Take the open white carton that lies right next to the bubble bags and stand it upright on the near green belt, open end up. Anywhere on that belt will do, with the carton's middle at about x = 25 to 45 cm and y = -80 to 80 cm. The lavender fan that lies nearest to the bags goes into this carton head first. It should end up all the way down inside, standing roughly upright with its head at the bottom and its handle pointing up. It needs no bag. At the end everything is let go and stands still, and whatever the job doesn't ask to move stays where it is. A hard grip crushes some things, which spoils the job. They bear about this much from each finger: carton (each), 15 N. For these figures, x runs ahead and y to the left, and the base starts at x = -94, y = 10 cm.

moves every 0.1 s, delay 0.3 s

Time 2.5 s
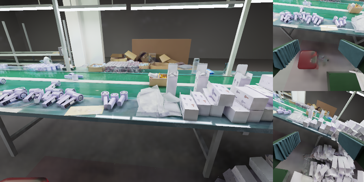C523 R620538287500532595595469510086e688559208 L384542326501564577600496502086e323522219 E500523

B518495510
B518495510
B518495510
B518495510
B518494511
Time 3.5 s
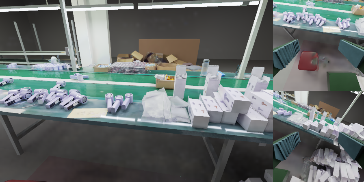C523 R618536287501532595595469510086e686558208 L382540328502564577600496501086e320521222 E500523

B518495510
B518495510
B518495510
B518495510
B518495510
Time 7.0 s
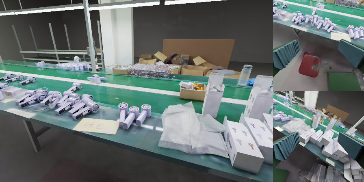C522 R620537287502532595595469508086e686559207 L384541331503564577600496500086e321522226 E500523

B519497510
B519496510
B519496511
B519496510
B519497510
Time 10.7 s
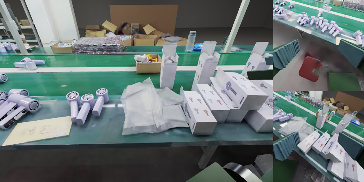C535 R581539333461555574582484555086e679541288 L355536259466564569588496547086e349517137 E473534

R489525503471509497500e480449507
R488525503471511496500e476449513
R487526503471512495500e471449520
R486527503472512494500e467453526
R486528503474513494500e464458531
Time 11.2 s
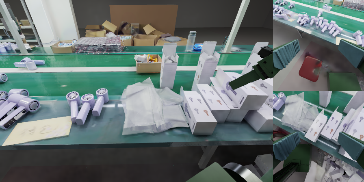C535 R575552334473588540590507544086e670517290 L355536259466564569588496547086e349517137 E473534

R486528504476513493500e463465535
R486528503477513492500e461469538
R487527502480512492500e462477537
R489526502483510493500e466484534
R490523502485509493500e469489531
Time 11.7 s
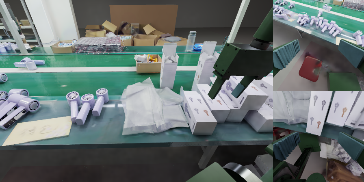C535 R568566335489599499598511516086e653496305 L355536259466564569588496547086e349517137 E473534

R492519501489507494500e474493526
R495515500492505496500e482497518
R497509500495503497500e489498511
R499503500e495499505
hold
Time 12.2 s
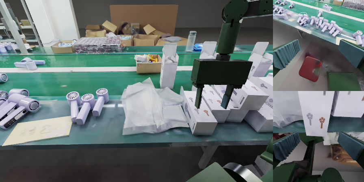C535 R563577336499597476600501499086e638489319 L355536259466564569588496547086e349517137 E473534

hold
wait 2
R499502500500500500495
R499504500500500500495
R498507499
R497510498e502507508
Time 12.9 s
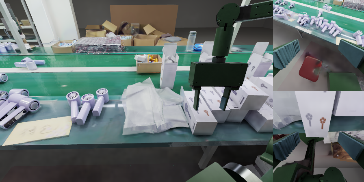C535 R563578336500597474600500498084e636489322 L355536259466564569588496547086e349517137 E473534

R498511498e503509509
R497512498
R498513497
R500513496
R500512497
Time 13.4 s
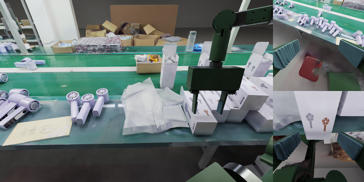C535 R561583335500597474600500498083e636491325 L355536259466564569588496547086e349517137 E473534

R500512497
R500513496
R500513496
R500510500e501506506
R499508503e501506506
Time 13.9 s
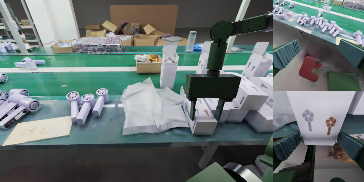C535 R561590333500597474600500498083e635492327 L355536259466564569588496547086e349517137 E473534

R498505506
R498503509
R497501511
R496500512
R497500512
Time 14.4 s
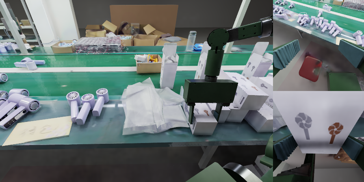C535 R561594335500596474600500497083e634494330 L355536259466564569588496547086e349517137 E473534

R498500512
R500500512
R501501513
R501501513
R501500512
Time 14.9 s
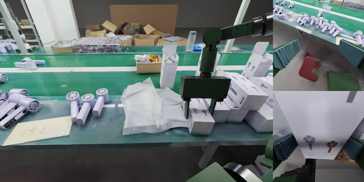C535 R559593342499597474600500497083e632494333 L355536259466564569588496547086e349517137 E473534

R501500512
R501500513
R501500513
R501500512
R501501512
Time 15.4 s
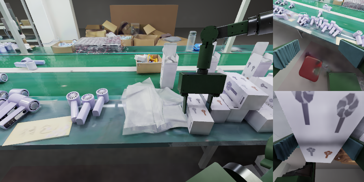C535 R559593349499597474600500497083e631495335 L355536259466564569588496547086e349517137 E473534

R501501513
R501500513
R501500513
R500500512
R500501511
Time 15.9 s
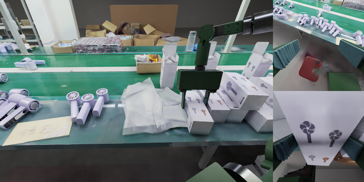C535 R559593356499597474600500497083e629497338 L355536259466564569588496547086e349517137 E473534

R500501508
R500500505
R500500502500500500495
R500500501500500500495
R500500500500500500495
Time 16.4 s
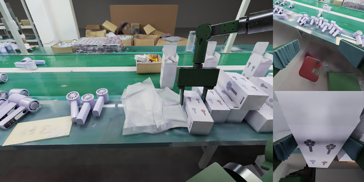C535 R560593361499597474600500497083e628497339 L355536259466564569588496547086e349517137 E473534

R500500500500500500495
R500500500500500500495
R500500500500500500495
R500501500500500500495
R500501500500500500495
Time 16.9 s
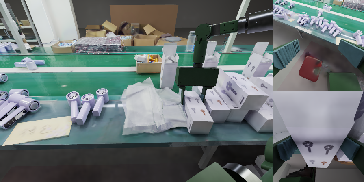C535 R560593361499597474600500497075e628497340 L355536259466564569588496547086e349517137 E473534

R501500500500500500495
R500500500500500500495
R500495500500500500507
R500490500
R499479500
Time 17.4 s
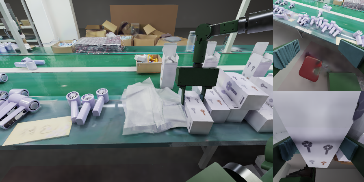C535 R560593361499597474600500497073e628497339 L355536259466564569588496547086e349517137 E473534

R498469500
R498467500
R498468500
R499477500
R499486500
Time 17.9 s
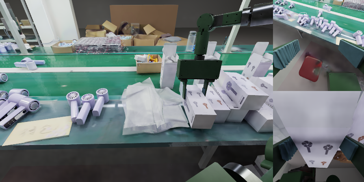C535 R560582361500596474600499497073e627494337 L355536259466564569588496547086e349517137 E473534

R499493500
hold
hold
hold
R495496501
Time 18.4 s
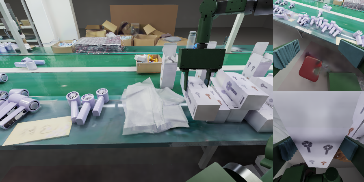C535 R559575361500597474600499497073e626492334 L355536259466564569588496547086e349517137 E473534

R490493503502501500500
R479486505504501500500
R471480507504500499500
R462473511506500499500
R458471513508501498500
R459470518510501498500e461488503
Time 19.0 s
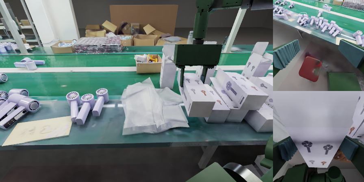C535 R551568363499598479600500497073e619488334 L355536259466564569588496547086e349517137 E473534

R462470522511501498500e462491503
R466471529512502498500
R468472533514502497500
R469471535515502497500
R470471534514502497500
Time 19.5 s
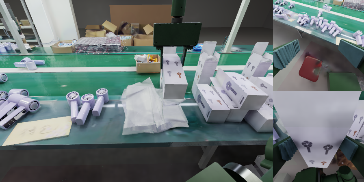C535 R530552374502600497600498493073e599481334 L355536259466564569588496547086e349517137 E473534

R470471535515502497500
R470472535515501497500
R478481524511501498500
R488491512506501499500
R492494509505501499500
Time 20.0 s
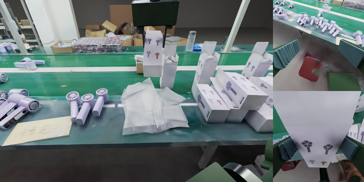C535 R514535393507597525599496489073e579477331 L355536259466564569588496547086e349517137 E473534

R492494510506501499500
R491494510505500499500
R492494509505500499500
R491496509509501498500
R490499510512502497500
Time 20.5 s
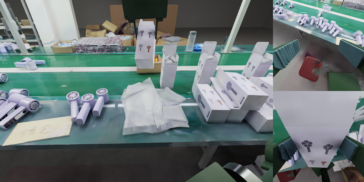C535 R508531399510593535599495487073e569477329 L355536259466564569588496547086e349517137 E473534

R491500508510501498500
R494504505512502498500
R495509504516502497500
R494510503518501496500
R493510503518502497500
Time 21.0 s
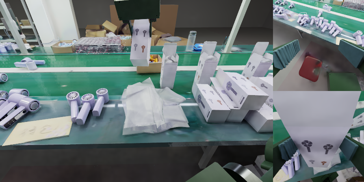C535 R505531404515584552598494482073e564475324 L355536259466564569588496547086e349517137 E473534

R493510503517502497500
R493510504517502496500
R494510504517502496500
R494510503517502496500
R493510503518502496500
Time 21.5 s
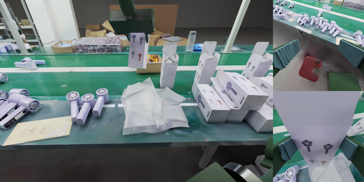C535 R501537406522562576597496476073e555473313 L355536259466564569588496547086e349517137 E473534

R493510503518501496500
R493512502514501496500e472513498
R493511502511501497500e479514509
R493513503507501498500
R493512503504501498500
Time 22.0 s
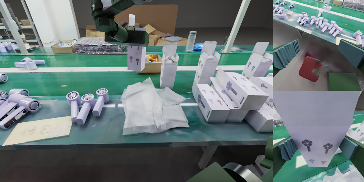C535 R497542408527534590596499472073e540476305 L355536259466564569588496547086e349517137 E473534

R493512503e495510518
R494512503e502509523
R494513503
R494513503
R493512503e499510518
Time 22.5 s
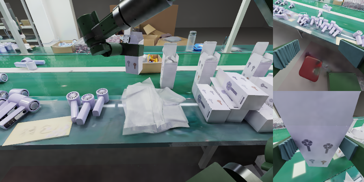C535 R494548409529526592596499470073e533482311 L355536259466564569588496547086e349517137 E473534

R493512503e501511521
R494513503
R494513503
R494512503
R494512503e501512518
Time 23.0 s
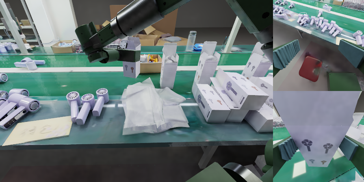C535 R491554411529526592595499470073e532487319 L355536259466564569588496547086e349517137 E473534

R494512503e502513522
R494513503
R494513503
R494512503
R496507502e502509513
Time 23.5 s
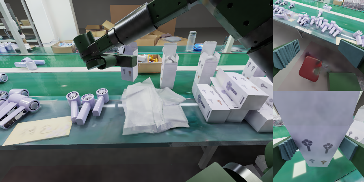C535 R487560413529526592595499470073e530492326 L355536259466564569588496547086e349517137 E473534

R496506502e504510516
R497509502
R497509502
R497507502
R497507501e501509511
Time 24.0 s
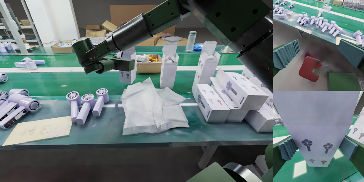C535 R485564414529526592595499470073e529497331 L355536259466564569588496547086e349517137 E473534

R497507501e503510513
R498506502
R499505501
R500505500
R499505500
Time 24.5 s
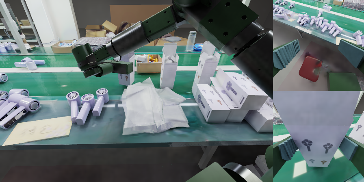C535 R483568415529526592595499470073e528501334 L355536259466564569588496547086e349517137 E473534

R499505501e503508510
R500504501e505508512
R500505500
R499503500
R500503500
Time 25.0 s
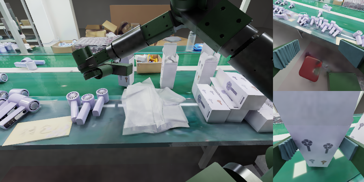C535 R482570415529526592595500470073e528504336 L355536259466564569588496547086e349517137 E473534

R500503500
R500504500e503506508
R500504500e504507510
R501505500
R500503500
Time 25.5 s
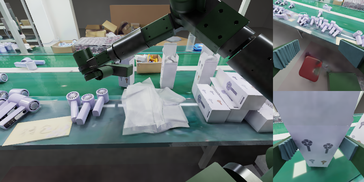C535 R482571415529526592595499470073e529505338 L355536259466564569588496547086e349517137 E473534

R500503500
R500504500
R500502500
Re503503505
Re503503505
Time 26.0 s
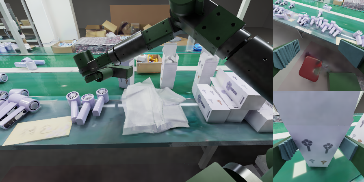C535 R483573415529526592595499470073e529507341 L355536259466564569588496547086e349517137 E473534

hold
hold
hold
hold
R500501500500500500514
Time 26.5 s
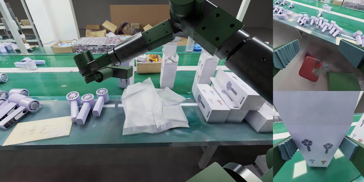C535 R482573415529526592595499470073e530508341 L355536259466564569588496547086e349517137 E473534

R500500500501500500514
hold
hold
hold
hold
R498495493
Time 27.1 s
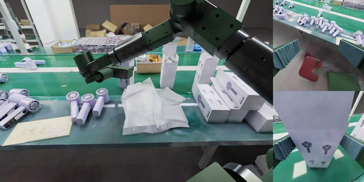C535 R483573415529525592595499470087e530508341 L355536259466564569588496547086e349517137 E473534

R495490485
R491481473
R488473463
R487472462
R487473463e498488485
R493485479e500496495
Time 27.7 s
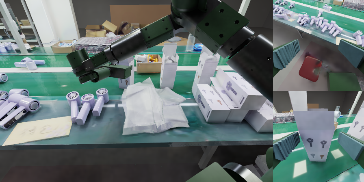C535 R480566405529525592595500470087e528505337 L355536259466564569588496547086e349517137 E473534

R498496495
hold
hold
R485518478493495502500e498502499
R455554427479483505500e490507496
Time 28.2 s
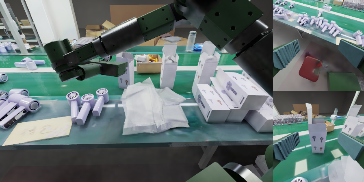C535 R476559394529525592595500470087e526501331 L355536259466564569588496547086e349517137 E473534

R440573382470476506500e483511493
R458552398476481503500e485510493
R483520454489492501500e494504497
R497504491
hold
hold
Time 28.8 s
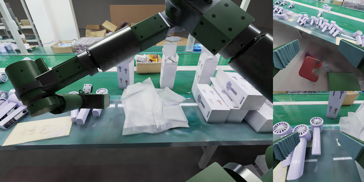C535 R457583354501558581600500499087e522504330 L355536259466564569588496547086e349517137 E473534

hold
R500502500500500500460
R501503500500500500460
R500506501500500500471
R499509501500500500490e497512508
R498511500500500500495e496515510
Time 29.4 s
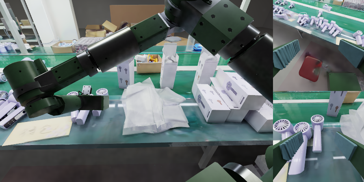C535 R457584355502558581600500498052e521505330 L355536259466564569588496547086e349517137 E473534

R498512500
R499512500
R499512500
R500512500e497514508
R500512500e497516510
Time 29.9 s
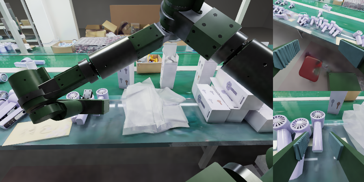C535 R456589355502558581600500498044e520510333 L355536259466564569588496547086e349517137 E473534

R500513499
R500512500
R500511500
R500510500e498514508
R500507500e499515509
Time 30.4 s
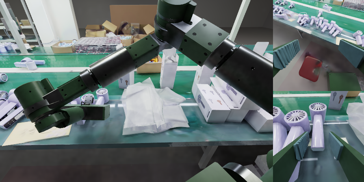C535 R456595355502558581600500498044e518516336 L355536259466564569588496547086e349517137 E473534

R500506500
R500502500500500500460
R500501500500500500460
R500500500500500500474
R500500500500500500474
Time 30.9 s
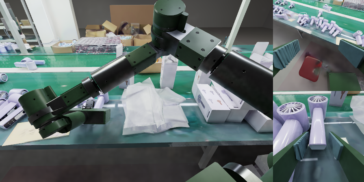C535 R456599355502558581600500498027e517520338 L355536259466564569588496547086e349517137 E473534

R500500500500500500474
R500494500
R500487500
R500472500
R500461500e511485502
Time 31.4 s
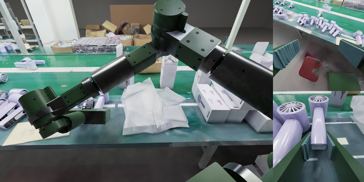C535 R456599355502559581600500498027e518519338 L355536259466564569588496547086e349517137 E473534

R500456501e513484501
R500458501
R500469500
R500480500
R500491500
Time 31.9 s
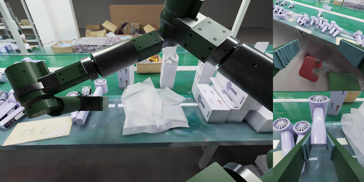C535 R456580355502559581600499498027e521513337 L355536259466564569588496547086e349517137 E473534

R500497501
hold
hold
hold
hold
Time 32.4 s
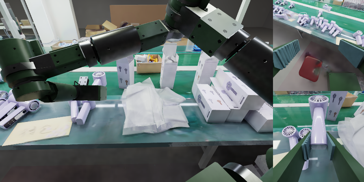C535 R456575355501559581600500498027e524509337 L355536259466564569588496547086e349517137 E473534

R501497502499502502490
R502494504498503503490
R505486508496505506490
R507479511494508508490
R508473514493511510490
R509471516492512512490
R509470517492512513490
R509470517492512512490
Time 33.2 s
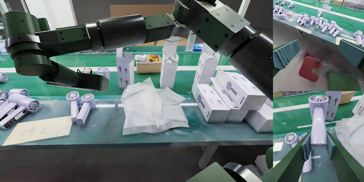C535 R459566359504566575598511486027e530506340 L355536259466564569588496547086e349517137 E473534

R509469516491511512490
R509469516491512513490
R510470516492512512490
R510470516492512512490
R509470516492512512490
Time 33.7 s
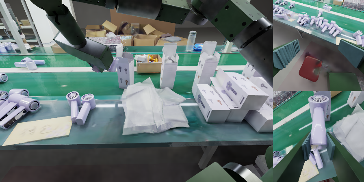C535 R463550368502578562587529461027e540502344 L355536259466564569588496547086e349517137 E473534

R509469517491512513490
R509468516491512513490
R509469516492512512490
R508471516492511512490
R508471515492511512490
